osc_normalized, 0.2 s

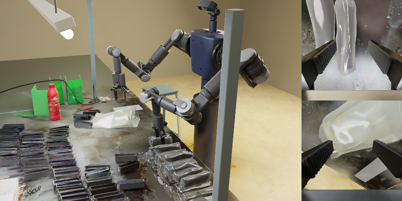R 441 -416 171, -7 2 -100, 64 -76 -6, 74. L 318 9 42, -16 -12 -98, -10 99 -10, 62. Camera 984 1681 956, -32 -88 -34, -94 34 0

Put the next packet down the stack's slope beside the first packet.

[0.000, 0.000, 0.000, 0.000, 0.000, 0.000, -0.97, 0.002, 0.001, -0.003, 0.000, 0.000, 0.000, -0.68]
